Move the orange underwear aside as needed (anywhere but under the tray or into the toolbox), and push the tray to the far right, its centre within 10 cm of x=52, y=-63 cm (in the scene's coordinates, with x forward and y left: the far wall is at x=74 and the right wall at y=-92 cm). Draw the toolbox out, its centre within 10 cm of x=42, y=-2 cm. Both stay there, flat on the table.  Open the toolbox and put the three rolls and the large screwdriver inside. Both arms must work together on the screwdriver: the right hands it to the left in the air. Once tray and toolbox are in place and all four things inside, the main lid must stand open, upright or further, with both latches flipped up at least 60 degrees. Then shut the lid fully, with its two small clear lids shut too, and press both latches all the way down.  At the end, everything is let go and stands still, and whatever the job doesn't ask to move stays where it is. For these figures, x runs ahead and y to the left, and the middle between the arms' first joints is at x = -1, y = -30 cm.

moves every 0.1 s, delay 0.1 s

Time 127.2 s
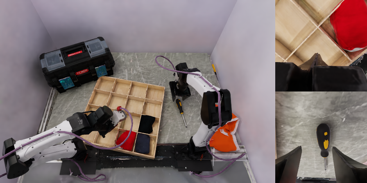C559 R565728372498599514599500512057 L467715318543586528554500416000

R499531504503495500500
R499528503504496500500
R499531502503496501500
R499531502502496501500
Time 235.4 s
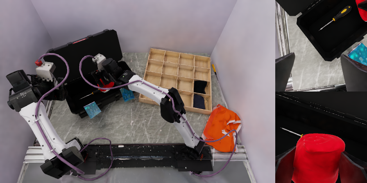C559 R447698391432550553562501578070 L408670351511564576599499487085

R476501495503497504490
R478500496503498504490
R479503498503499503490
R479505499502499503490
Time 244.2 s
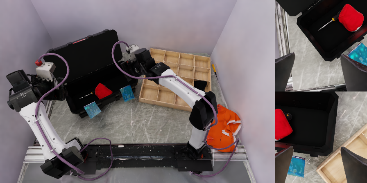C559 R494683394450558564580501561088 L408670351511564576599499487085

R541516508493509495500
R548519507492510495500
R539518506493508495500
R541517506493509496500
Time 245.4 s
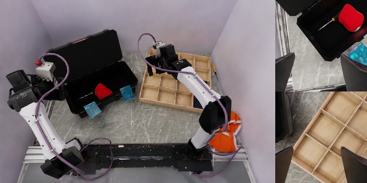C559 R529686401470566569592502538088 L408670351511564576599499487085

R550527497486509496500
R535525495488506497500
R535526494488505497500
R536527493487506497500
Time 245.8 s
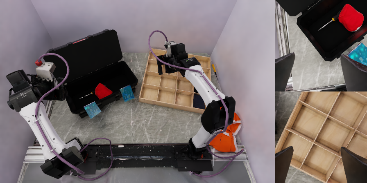C559 R543689402479571567596503528088 L408670351511564576599499487085

R544529493486507497500
R536525494488506498500
R537527494488506498500
R536529493486506498500
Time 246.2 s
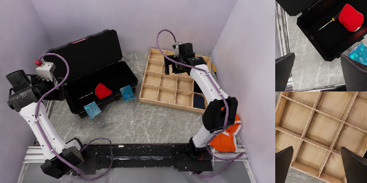C559 R555691402485575564598503519088 L408670351511564576599499487085

R542531493485507498500
R535528494486506498500
R536530495486506498500
R536532496485505499500
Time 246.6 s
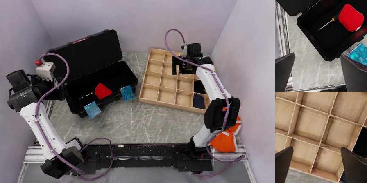C559 R566694401490579561599504511088 L408670351511564576599499487085

R542534497484507499500
R534529498486506499500
R535525498487506499500
R535523499487506499500
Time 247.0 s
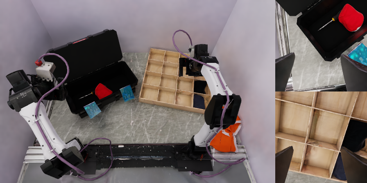C559 R577700400496584554600504503088 L408670351511564576599499487085

R542524499487507499500
R536524499488506500500
R536526496487506500500
R536525496486506500500
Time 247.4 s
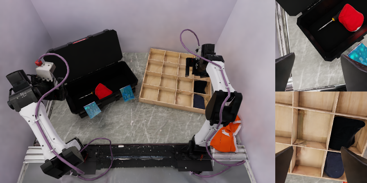C559 R588702400500587549600503495088 L408670351511564576599499487085

R541525498486507500500
R534524497487506500500
R534528494487506501500
R529529493487505501500
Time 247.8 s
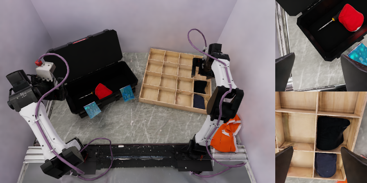C559 R598705401504590544599502487088 L408670351511564576599499487085

R529529496488505501500
R528529496488505500500
R521524494489503501500
R512524494491502500500
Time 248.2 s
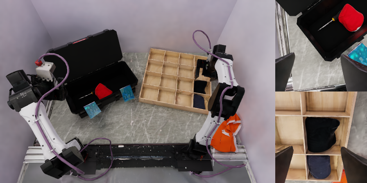C559 R605710401505592539598502482088 L408670351511564576599499487085

R507524495492500501500
R506527495493500500500
R506530495493500501500
R505533495492500501500
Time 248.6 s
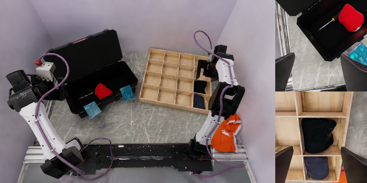C559 R607711401506592538598501482088 L408670351511564576599499487085

R505533494492501501500
R505533494492501501500
R505533493492501501500
R505530493492501501500
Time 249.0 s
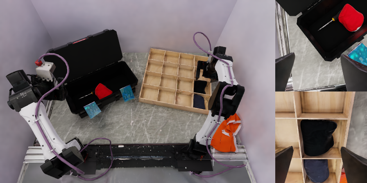C559 R607713401506592538598501482088 L408670351511564576599499487085

R505527494492501501500
R505526494492501501500
R505526493492501501500
R505523493493501501500
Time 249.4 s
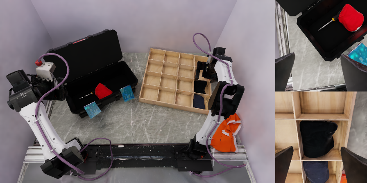C559 R607716401506593537598501482088 L408670351511564576599499487085

R504515494495500500500
R502505496
hold
R499498499
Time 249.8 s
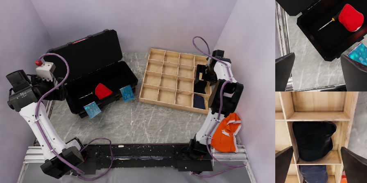C559 R608721400506595532598501481088 L408670351511564576599499487085

R499498499
R498498499
R498498499
R499498499
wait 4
R499504500
R499509501
R499515502
R500519504
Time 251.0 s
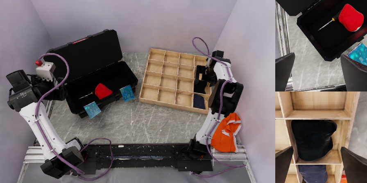C559 R608723399505595530598501481088 L408670351511564576599499487085

R501519507
R501520508
R502518509
R503519508
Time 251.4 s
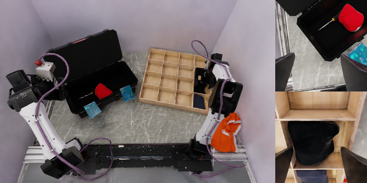C559 R608727398505595530598501481088 L408670351511564576599499487085

R503516508
R503515507
R502514507
R502513506
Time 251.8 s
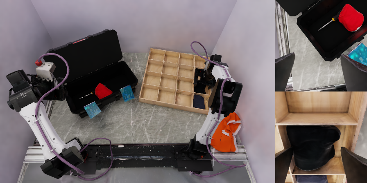C559 R608729399505595532598501481088 L408670351511564576599499487085

R502512505
R502511504
R501511504
R501512504
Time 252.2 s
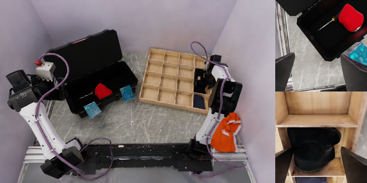C559 R608730399506594532598500481088 L408670351511564576599499487085

R500512503
R500513501499500501494
R499511500499500501494
R500508499500500501494
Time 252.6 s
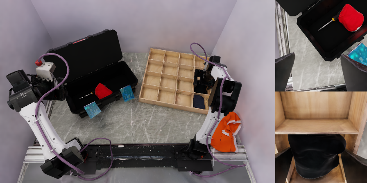C559 R609733400506594532598500481085 L408670351511564576599499487085

R499506499
R499505499
R498505499
R498504499
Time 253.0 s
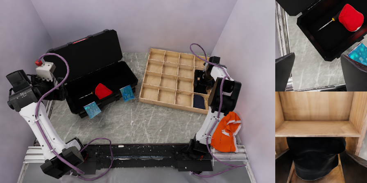C559 R609734400506594533598500482082 L408670351511564576599499487085

R499504498
R499504498499500501460
R498504498499500501460
R499504498499500501460
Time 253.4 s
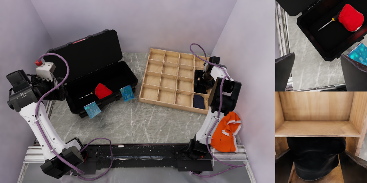C559 R609734400506594533598500482076 L408670351511564576599499487085

R499503498499500501460
R499503498499500501460
R500500500500500500460
hold
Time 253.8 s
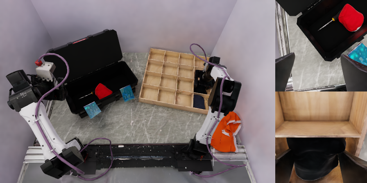C559 R609734400506594533598500482076 L408670351511564576599499487085

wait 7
R500501499
R499503498499500501490
R499503498
R499502498
R499502498
R499502498
R499502498
R499502498
R499502498
R499503498
R499502498
R499502498
R499502498
R499503498
R499503498
R499502498
R500502498
R499492498
R499483498
R499460498
R499437498
R493421501501499500490
R486414501504498499490
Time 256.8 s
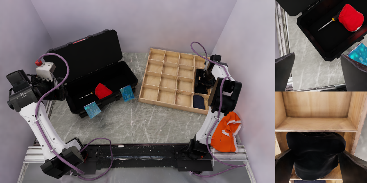C559 R609726400505595530598501482076 L408670351511564576599499487085

R470422498507494500490
R455427496510491500490
R460438499511492500490
R458443503514492500490
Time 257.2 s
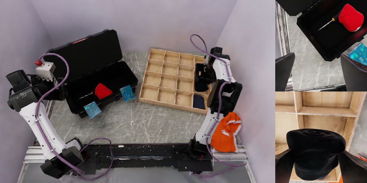C559 R602716399503595530599501487076 L408670351511564576599499487085

R461451503515494501490
R456456502515493501490
R462460504514494501490
R460457508517493502490
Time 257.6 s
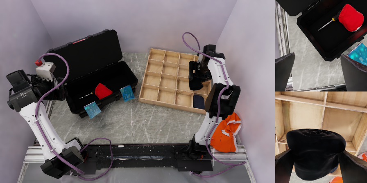C559 R591710398500594534600502496076 L408670351511564576599499487085

R460457509518494502490
R455456507519493502490
R461457508517494502490
R460455510518494502490
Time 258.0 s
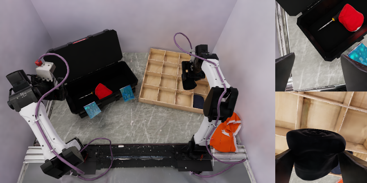C559 R579707398496592539600503505076 L408670351511564576599499487085

R461456510518494503490
R455456508519493503490
R462457507518494503490
R461455507518494503490
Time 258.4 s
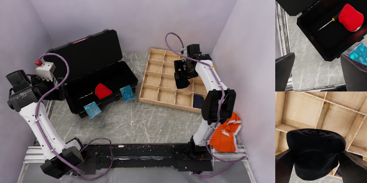C559 R568704398491589544599504514076 L408670351511564576599499487085

R461454508519494504490
R455453508519493504490
R462455507518494504490
R462454507518495504490
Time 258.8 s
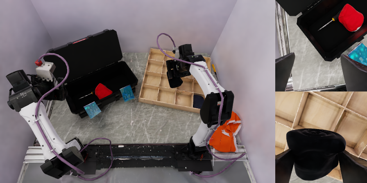C559 R556701398485586549597504523076 L408670351511564576599499487085

R462452508519495504490
R456450507520494504490
R462451507519495505490
R462450508519495506490
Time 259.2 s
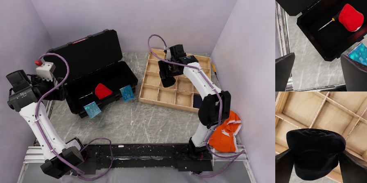C559 R544699398480583552595503531076 L408670351511564576599499487085

R462448509520495507490
R455446509520494507490
R460448509519495507490
R458448510519495508490
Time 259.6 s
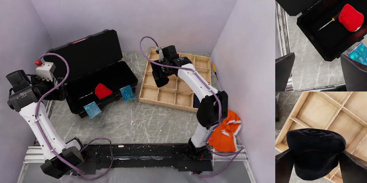C559 R534697398475580555592502539076 L408670351511564576599499487085

R457447514519495509490
R451446515520494509490
R457449515518495509490
R456454514517495510490
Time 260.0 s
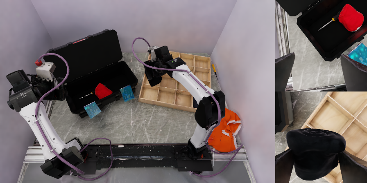C559 R522694398468575558588501547076 L408670351511564576599499487085

R455456514516495510490
R448454514516494511490
R454453513516495511490
R453452512516495511490
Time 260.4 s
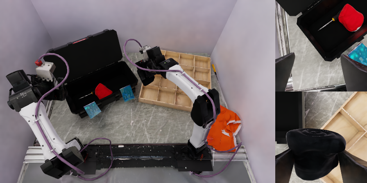C559 R511694399463572558585501553076 L408670351511564576599499487085

R453451512516494512490
R446450513516493513490
R454451511515494512490
R452451509515494512490
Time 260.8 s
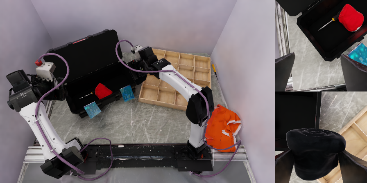C559 R500694400456568559581501559076 L408670351511564576599499487085

R451450508515493513490
R444448509516491514490
R452449508514492513490
R451451507514492512490
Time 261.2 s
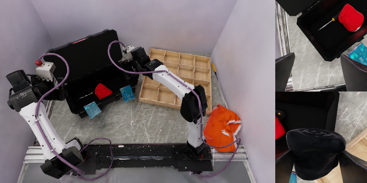C559 R488693401451564558577501564076 L408670351511564576599499487085

R450451506514492512490
R445450506515490513490
R443460502513490511490
R445469501511490510490
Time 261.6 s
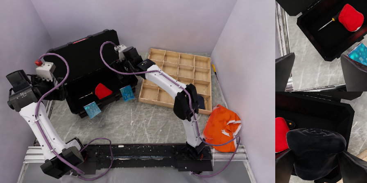C559 R476694402445561557573501569076 L408670351511564576599499487085

R455470501510492509490
R464479500508494507490
R470484500507496505490
R472486500506497505490
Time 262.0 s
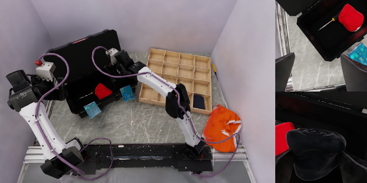C559 R466701402442562553568501573076 L408670351511564576599499487085

R473491500505497504490
R475496499504498503490
R478493500504498503490
R480495502504499503490
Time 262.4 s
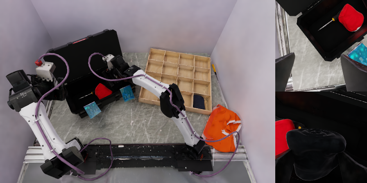C559 R462713400444567548566502575076 L408670351511564576599499487085

R481496503504499503490
R483487504505499504490
R483487504505500504490
R482484505506500504490
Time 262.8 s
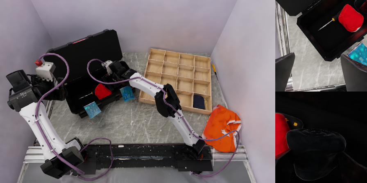C559 R462726399448573544566502575076 L408670351511564576599499487085

R482478505506500505490
R480484503506500505490
R481489500505500504490
R480492499505500504490
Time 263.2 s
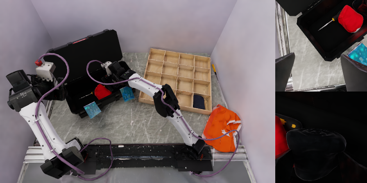C559 R460728400448573545566501575076 L408670351511564576599499487085

R478491497505499505490
R477491495504499505490
R476490493504499505490
R476490492504499505490
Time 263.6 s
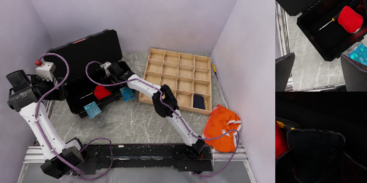C559 R459729401448572547567499575075 L408670351511564576599499487085

R477489491503499505490
R476490490503499505490
R476492489502499505490
R477492489502499505490
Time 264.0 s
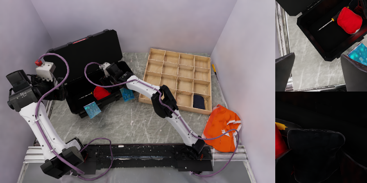C559 R457729401448570549567498574076 L408670351511564576599499487085

R479491490501498505490
R480492490500498505490
R482492490500499505490
R482492490500499505514
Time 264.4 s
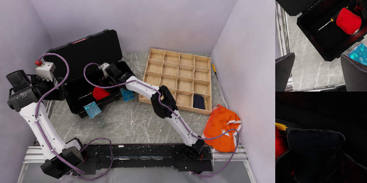C559 R456729400448570550567497574076 L408670351511564576599499487085

R482492490500499505514
R484492491500498504513
R488487495501498504500
R493476504503500505500
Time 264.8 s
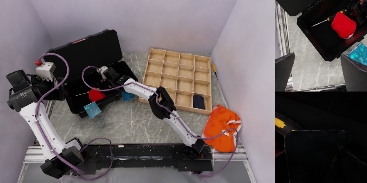C559 R453734396447571546566499576088 L408670351511564576599499487085

R499471511504501505500
R502474513504502504500
R503478511504502503500
R503481508503501502500
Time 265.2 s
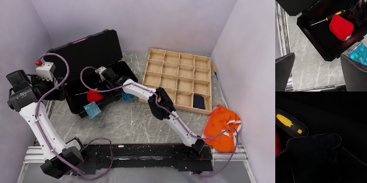C559 R451732395445570546565501576088 L408670351511564576599499487085

R503482508503501502500
R502483507503501502500
R501487505
R499494501
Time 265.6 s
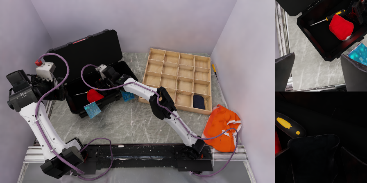C559 R451728397444568547565501576088 L408670351511564576599499487085

R499501499
R500506498
R500506498
R500506498
R501506499
R501506500
R501506500
R501506500
R501506500
R503497499
R504488498500500500500
R508467495501500501500
R511446493503500503500
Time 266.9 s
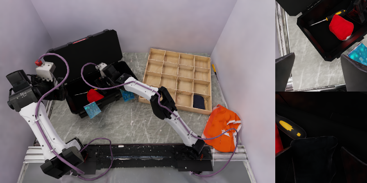C559 R451726397444567548566501576088 L408670351511564576599499487085

R516427491504500504500
R519418491505500505500
R524424492504500505500
R528437494503500503500
